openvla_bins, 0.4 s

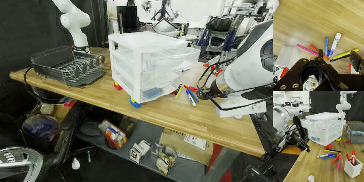R 317 23 581, 11 30 95, -99 13 8, 48. Camera 443, 1 -84 -54

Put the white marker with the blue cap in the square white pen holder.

125 136 144 132 121 139 148
